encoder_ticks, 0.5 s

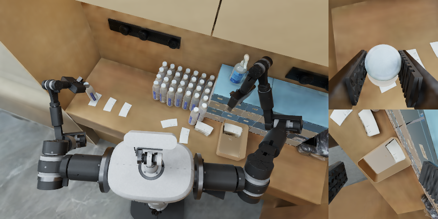R joints -33 53 72 -109 75 145 5, 424 -418 359, -4 1 -100, 67 -74 -3, 80. L joints -111 -74 80 -108 -41 95 29, 606 526 201, 55 -38 -74, -57 -82 0, 31. Camera -155 -48 1346, 47 2 -88, 7 -100 1
1668,2649,2872,812,2898,3692,2103,80,788,1207,2956,824,1586,3131,2383,31

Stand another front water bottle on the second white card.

1666,2645,2874,809,2900,3692,2102,80,784,1207,2950,817,1582,3138,2383,53
